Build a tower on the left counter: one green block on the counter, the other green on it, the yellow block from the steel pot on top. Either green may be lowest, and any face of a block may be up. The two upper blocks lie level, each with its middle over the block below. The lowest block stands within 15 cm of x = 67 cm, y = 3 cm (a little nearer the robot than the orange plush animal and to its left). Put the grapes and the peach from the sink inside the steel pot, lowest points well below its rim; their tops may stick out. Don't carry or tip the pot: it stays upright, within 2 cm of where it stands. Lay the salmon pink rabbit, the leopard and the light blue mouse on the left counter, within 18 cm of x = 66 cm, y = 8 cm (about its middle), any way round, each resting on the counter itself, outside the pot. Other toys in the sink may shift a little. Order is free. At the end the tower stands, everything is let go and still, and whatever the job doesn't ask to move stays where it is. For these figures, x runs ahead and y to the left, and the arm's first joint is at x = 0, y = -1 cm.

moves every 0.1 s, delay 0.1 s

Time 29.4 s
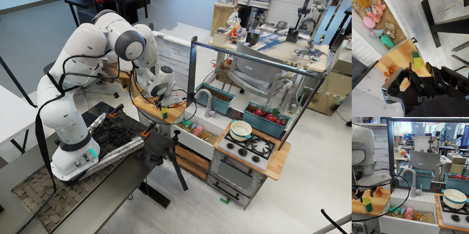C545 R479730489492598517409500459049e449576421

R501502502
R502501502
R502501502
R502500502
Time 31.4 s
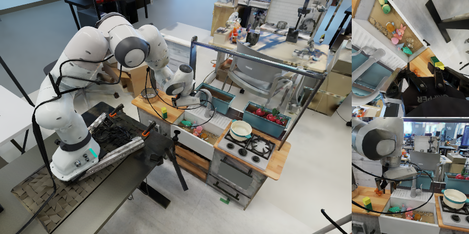C545 R510720482498597523402503481059e454576411

R533504500504511504500
R538505500504512505500
R529504501503510505500
R530511501503510504500
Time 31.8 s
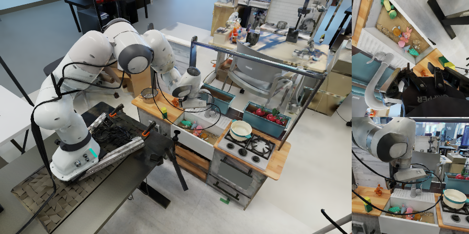C545 R521721480500597526401503490059e458580409

R531517502504511504500
R535522502504512504500
R527519502503510504500
R524526503504510504500
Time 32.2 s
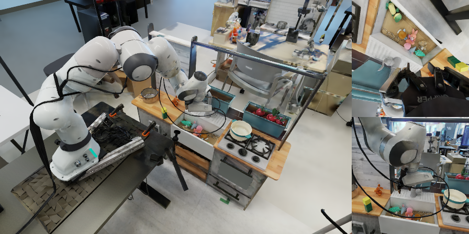C545 R531725478502596528400502498059e462587408

R520532504504511504500
R520536505504512504500
R517531505504510503500
R513529507504509503500
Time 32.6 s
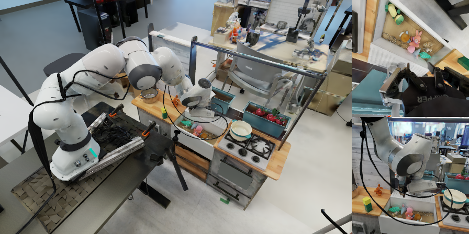C545 R537735477502596529400500507059e465597409

R510525508504508502500
R508522508504508501500
R507518508503507501500
R505515508503507501500
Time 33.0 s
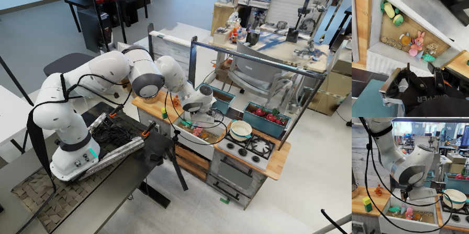C545 R539743477502595531401498512059e467605409

R505511509503506501500
R505509509503506501500
R504508509503505500500
R504507509503505500500
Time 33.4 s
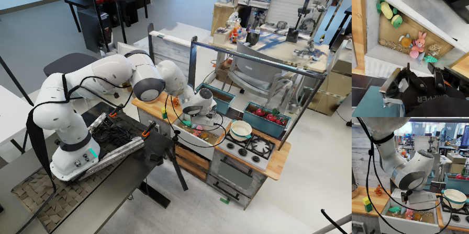C545 R540747476503595531401498515059e467609409

R503508509503505501500
R502505510502505501500
R502502510502504501500
R502499510502504500500
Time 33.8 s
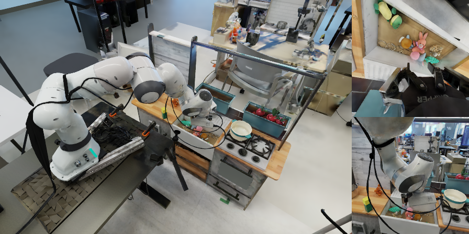C545 R540750476503595532401498517059e468611409

R502498509502503500500
R502498509502503500500
R501498508502503501500
R501498507
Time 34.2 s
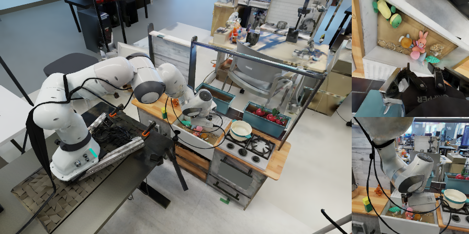C545 R540750477504594533402498518059e468612410

R500499505
R500500502
hold
hold
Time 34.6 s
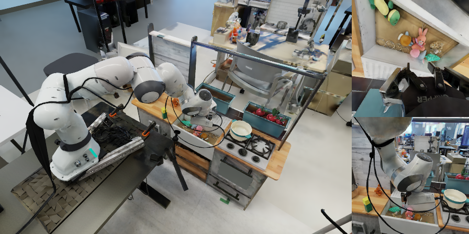C545 R540750479504594534402497520059e467612410

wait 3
R501514499
R502529500499500499500
R503540500
R503548502
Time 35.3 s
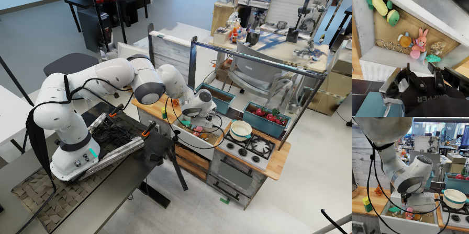C545 R540753479504594534402497521059e467616411

R504550505
R506542507
R508534509
R508523508499498498500
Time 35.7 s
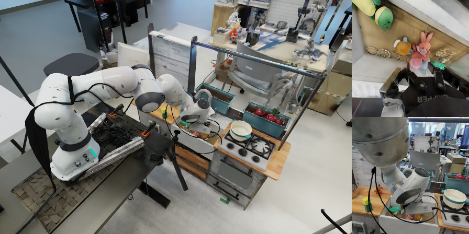C545 R539766479504594533403496522059e466628413

R508515507499498498500
R506509504
R505506503
R503504501499498500460
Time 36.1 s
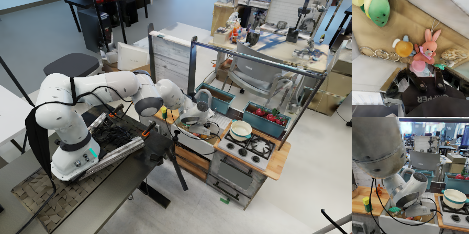C545 R541771481506594534402498522059e464635414

R502503500499498500460
R501502499499498500460
R501502499499497500460
R500502499499497501460
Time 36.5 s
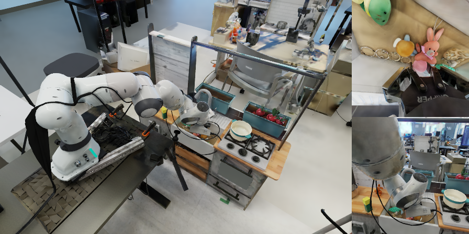C545 R541772482506594534403498522044e464636415

R500502499499497501460
R500501499499497500460
hold
hold
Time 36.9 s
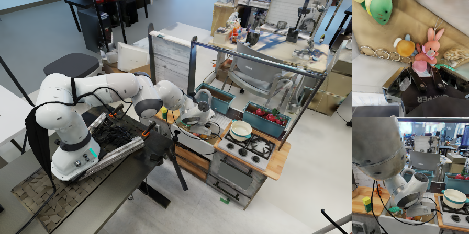C545 R542772481505594534402498521044e464637414

hold
hold
R497493497
R496484495
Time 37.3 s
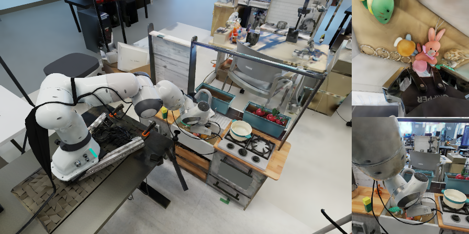C545 R542772482505594533402498520044e464637414

R495469492
R494454490
R492437487
R488427485
R484421484
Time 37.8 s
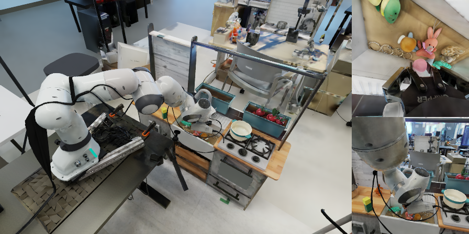C545 R543766481506594533402499519044e465631414

R479420483
R478439485
R477459487500502502490
R478477489500503502490
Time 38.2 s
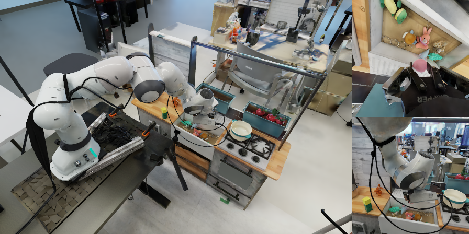C545 R544747479506594533402500518044e467612410

R481488492500503502490
R485491494501504502490
R489490495501504501490
R488490496501503502490
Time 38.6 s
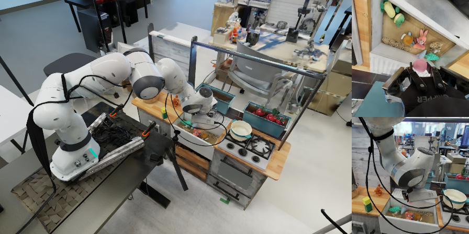C545 R542743477506594533402500518044e467606409

R485494497500502503490
R484500497500501503490
R485506498
R490508499
